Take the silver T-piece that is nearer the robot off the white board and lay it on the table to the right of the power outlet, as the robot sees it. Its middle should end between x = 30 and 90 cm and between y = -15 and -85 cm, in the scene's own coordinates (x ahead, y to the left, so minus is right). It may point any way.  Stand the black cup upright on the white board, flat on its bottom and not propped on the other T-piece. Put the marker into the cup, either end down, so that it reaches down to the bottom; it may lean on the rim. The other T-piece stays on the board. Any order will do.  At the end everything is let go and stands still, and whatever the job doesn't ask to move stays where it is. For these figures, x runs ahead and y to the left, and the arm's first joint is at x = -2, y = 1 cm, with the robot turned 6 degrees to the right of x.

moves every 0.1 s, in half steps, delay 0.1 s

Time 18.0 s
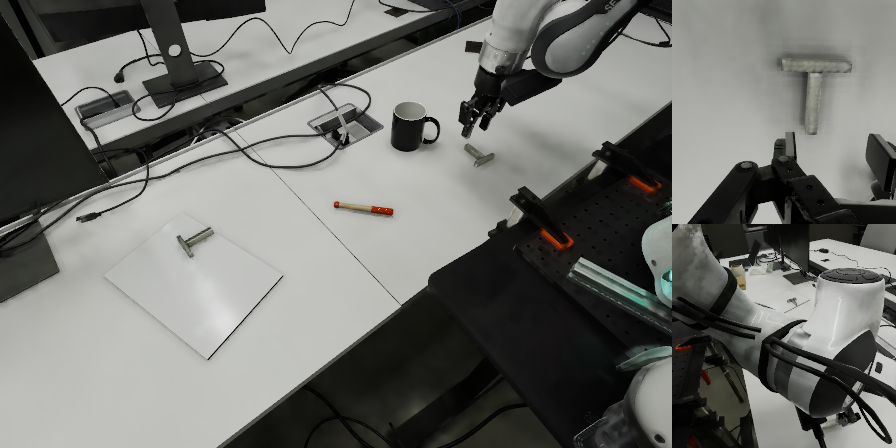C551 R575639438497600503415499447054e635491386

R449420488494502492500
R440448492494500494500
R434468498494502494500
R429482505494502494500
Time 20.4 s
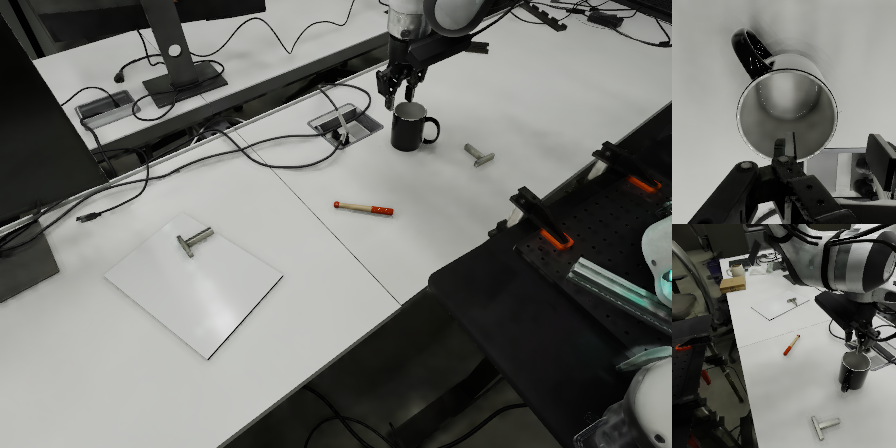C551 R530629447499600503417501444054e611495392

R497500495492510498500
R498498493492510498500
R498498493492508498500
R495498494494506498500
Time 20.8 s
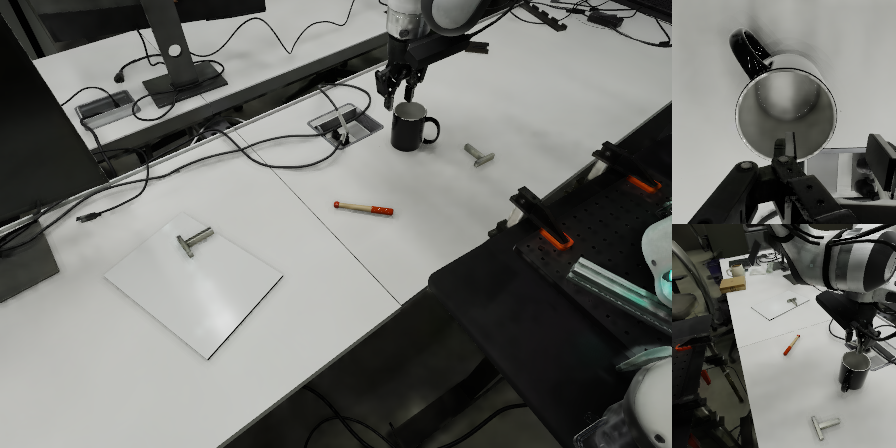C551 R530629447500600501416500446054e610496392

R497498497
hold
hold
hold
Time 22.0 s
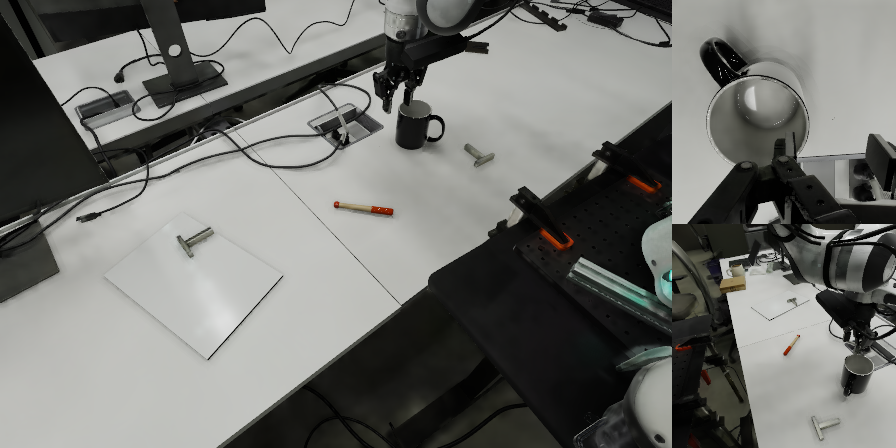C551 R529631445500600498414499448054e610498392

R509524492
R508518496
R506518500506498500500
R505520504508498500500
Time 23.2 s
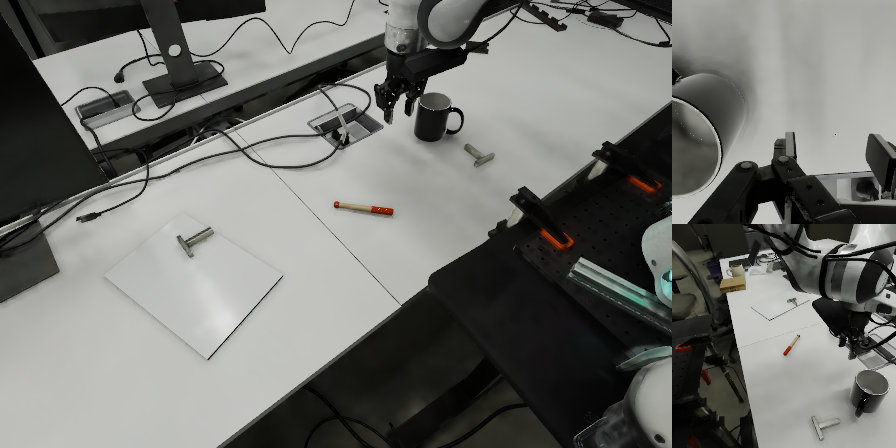C551 R530636443501600498414500448054e610500393

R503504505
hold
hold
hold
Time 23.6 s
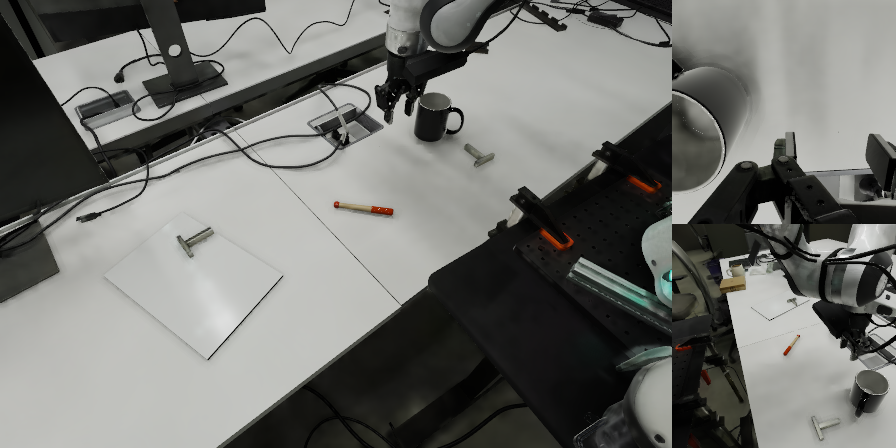C551 R531637444500600500415500448054e609500393

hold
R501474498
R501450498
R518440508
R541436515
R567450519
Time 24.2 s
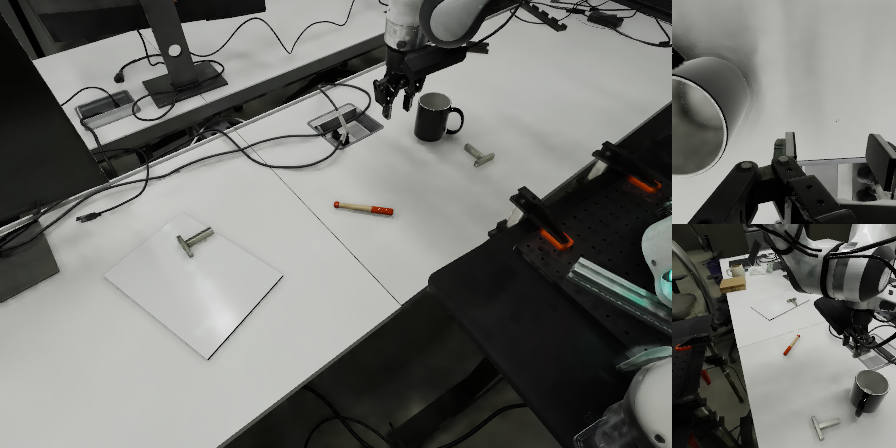C551 R530632447499600502414500448054e611498392

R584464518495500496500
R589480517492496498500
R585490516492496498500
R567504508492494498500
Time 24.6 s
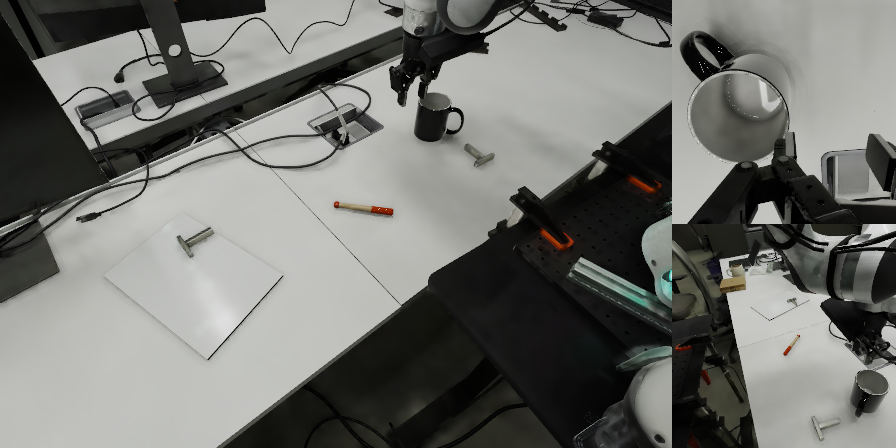C551 R542630453500600503413501450054e616496392

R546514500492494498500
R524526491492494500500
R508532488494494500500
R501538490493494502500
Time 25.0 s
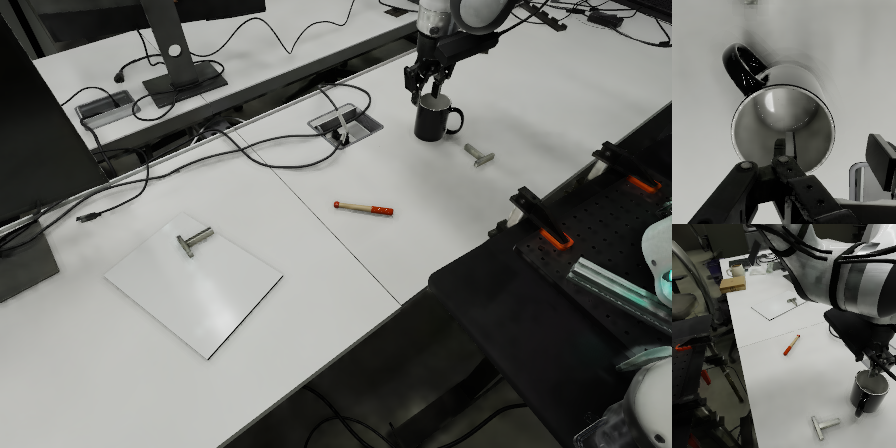C551 R548633454501600502413502450054e619497392

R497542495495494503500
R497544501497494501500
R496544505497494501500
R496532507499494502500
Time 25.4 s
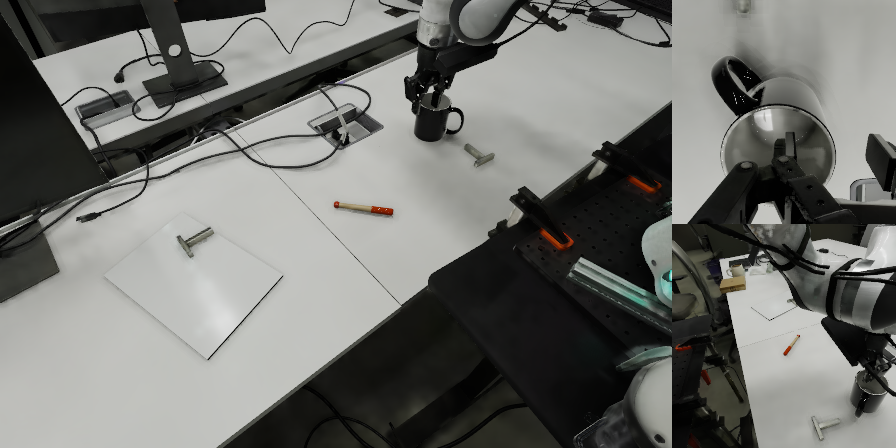C551 R548639452501600500413501450054e619500392

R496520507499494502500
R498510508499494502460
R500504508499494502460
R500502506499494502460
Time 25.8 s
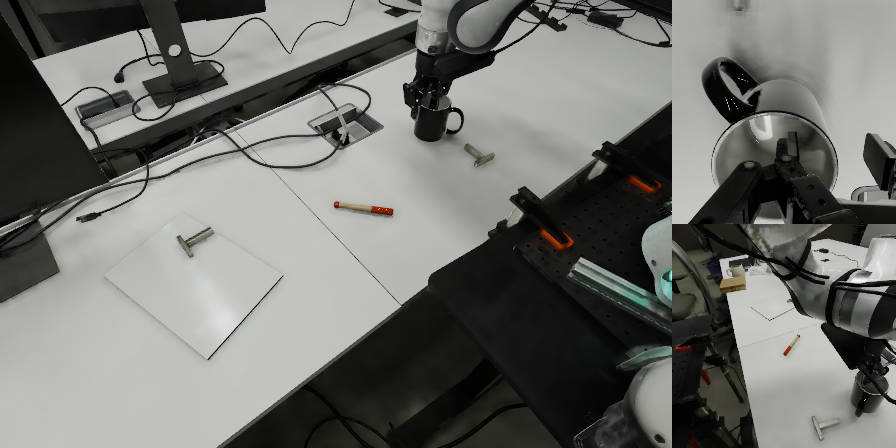C551 R548641452501600500413501450040e618502393

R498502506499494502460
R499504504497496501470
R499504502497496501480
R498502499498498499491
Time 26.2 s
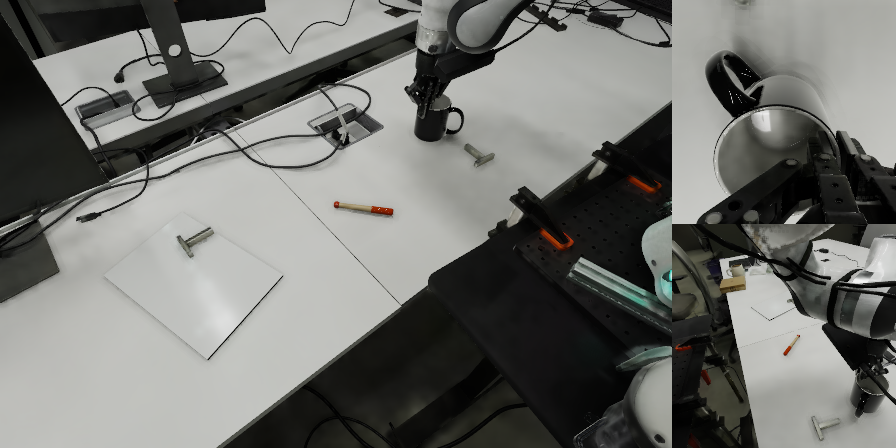C551 R548641453500600501415501448005e618503393

R499502496498500499495
R499502496498502499495e506506500
R499502496498502499495
R499502496
R499502496
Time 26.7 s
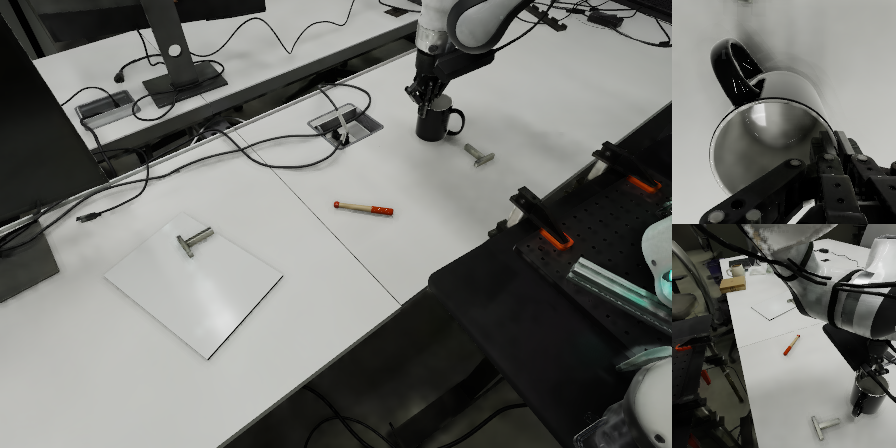C551 R548641454500600501415501448005e618503393

R499502496
R499502496
R499482496
R499462496
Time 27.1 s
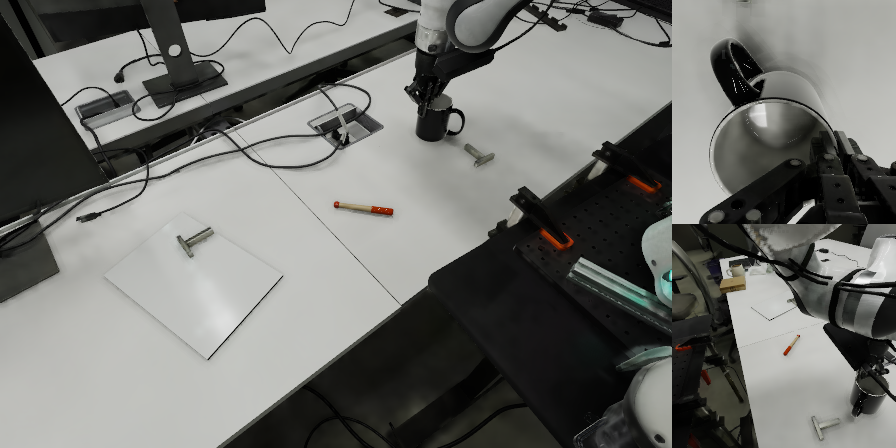C551 R548641454500600500414500448005e619503393

R501438496
R503412499
R508420500
R515432498
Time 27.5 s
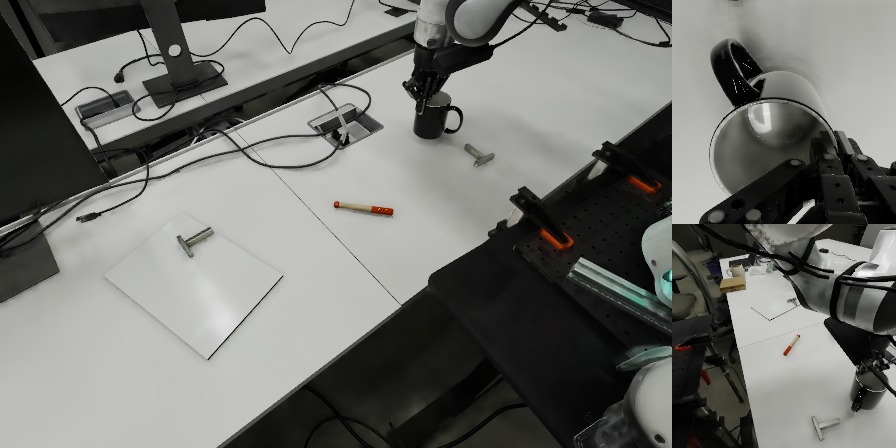C551 R545636454498600499414498449005e620503393

R516450495
R515460492
R513464492
R514464494
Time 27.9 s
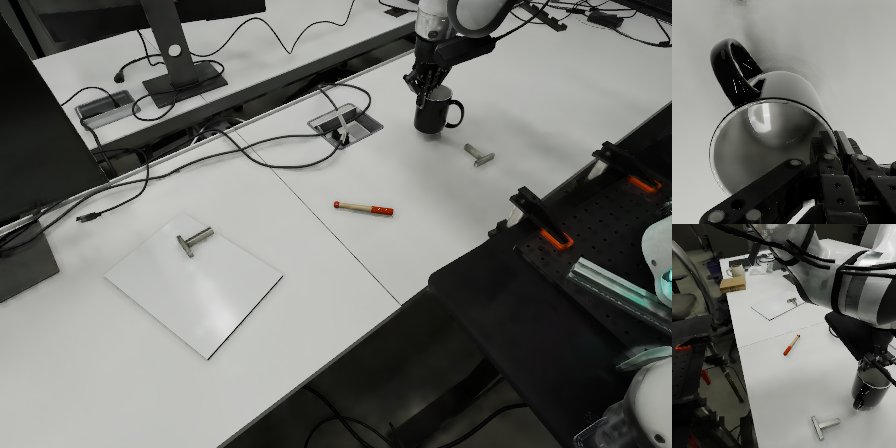C551 R546634453498600499414498449005e621500392

R515464498
R515466505
R513474511
R510486509
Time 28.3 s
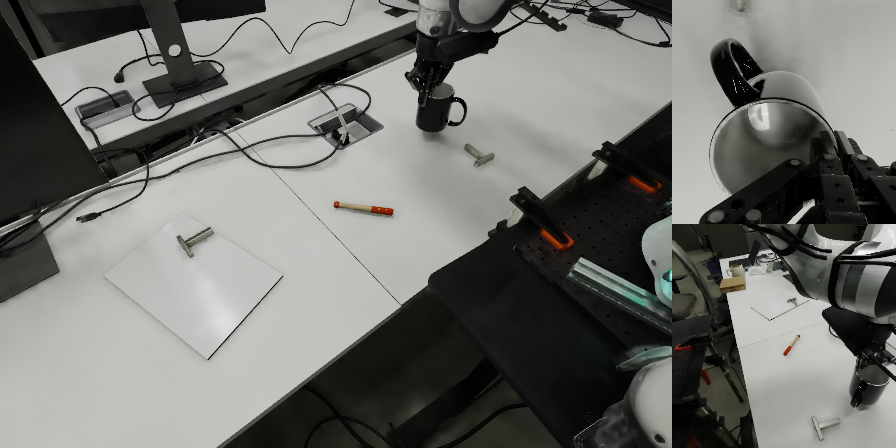C551 R547630452500600499414500448005e621497391

R506496506
R501506503
R497508501
R495508503
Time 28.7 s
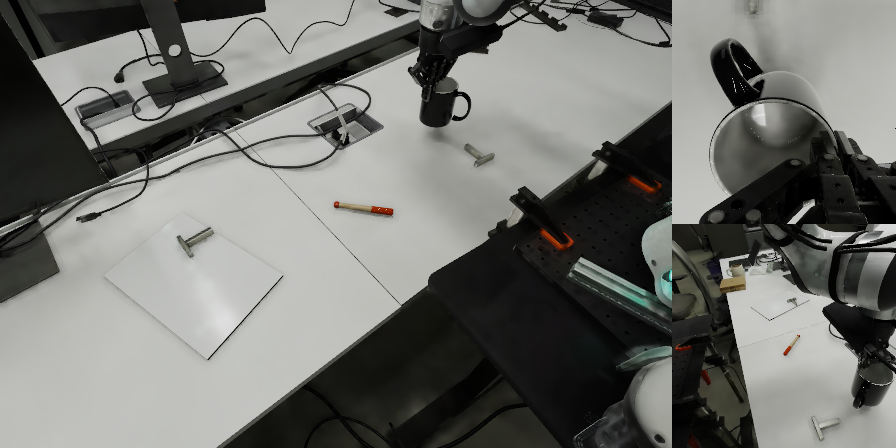C551 R549629452501600500414501448005e621495391

R492506504
R492504506
R492504506
R492504506
R492504506
R494504506
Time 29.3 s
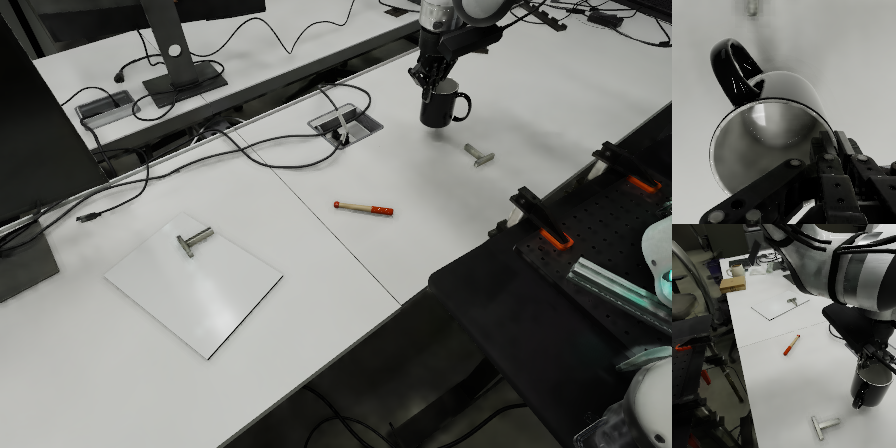C551 R548629452501600500415501448005e621495391

R496504507
R496506505
R497506503
R497504501
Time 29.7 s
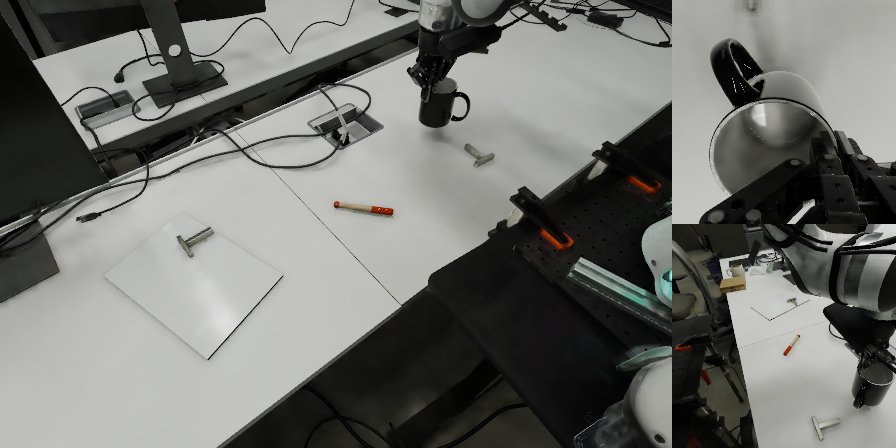C551 R548630453501600500414501448005e621495391

hold
hold
hold
hold
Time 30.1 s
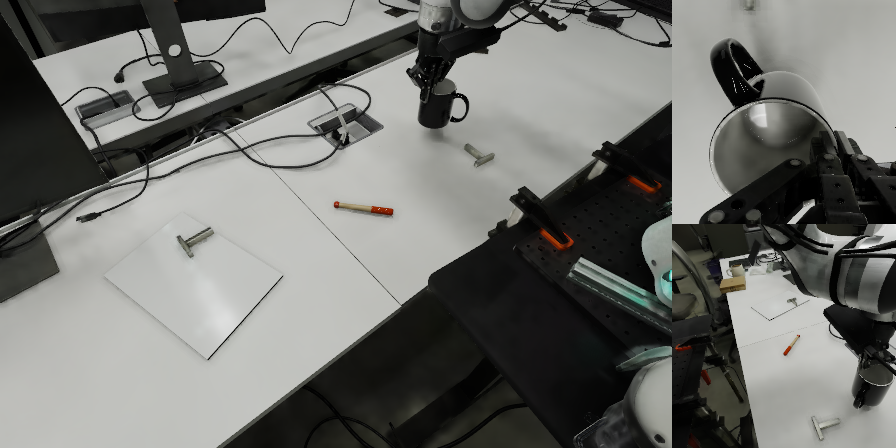C551 R548630453500600500414500448005e620496391

R485490481
R470482463500498500495
R451480443500496500495
R443476428500494500495
R441474421501494498495
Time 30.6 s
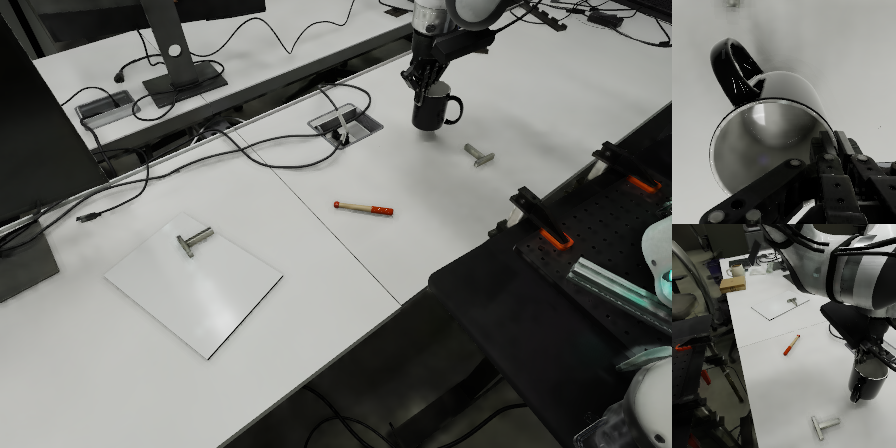C551 R541630448499600499416498445005e618495391

R445472420503492497495
R449472423504492495495
R452474426506490495495
R454476427506490495495
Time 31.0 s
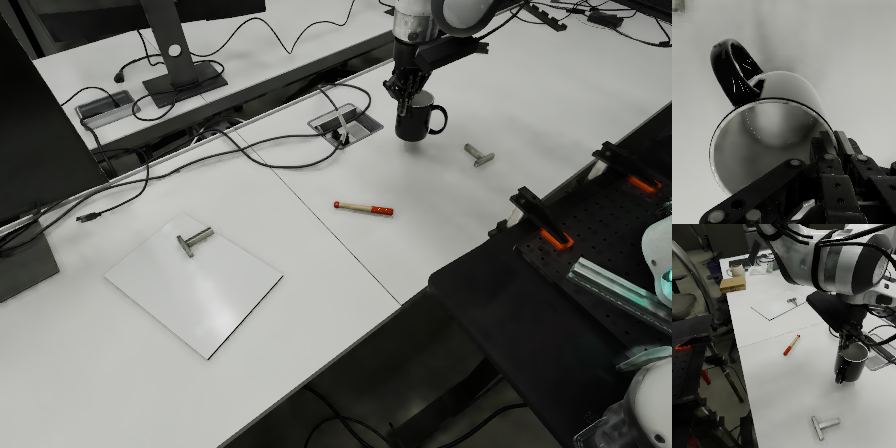C551 R530629437498600497420497440005e614494391

R454478427508490496495
R453478429508490496495
R453480429508490496495
R453480431508490496495
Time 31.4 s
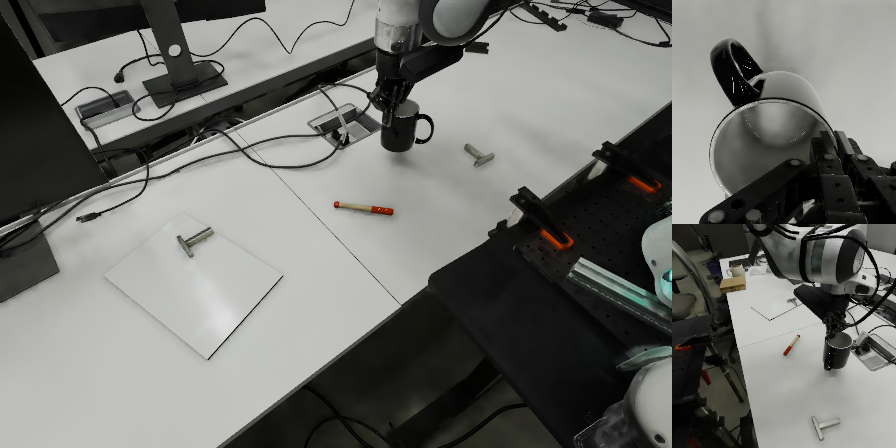C551 R520629426498600497425497434005e608493391

R453480431508488496495
R453480431508488496495
R452480433508490496495
R452480433508490496495e473488494
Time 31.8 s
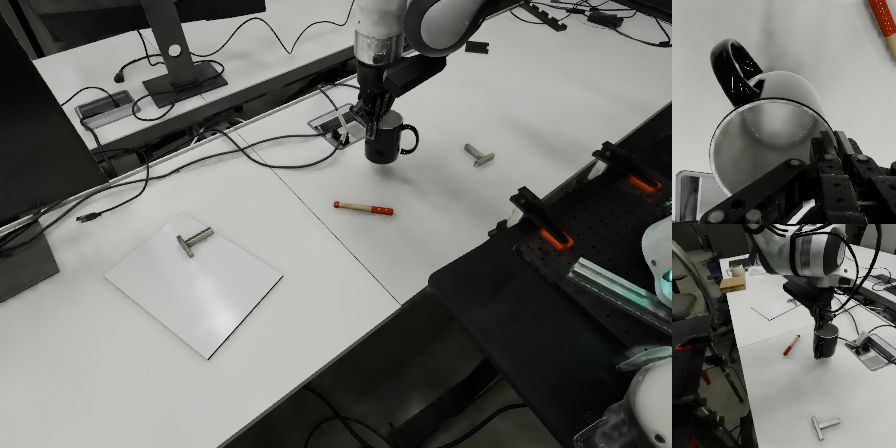C551 R511629415499600496430496428005e602492391

R452480433508490496495e473490494
R452482433508490496495
R450486432508490496495
R450490432508490496495
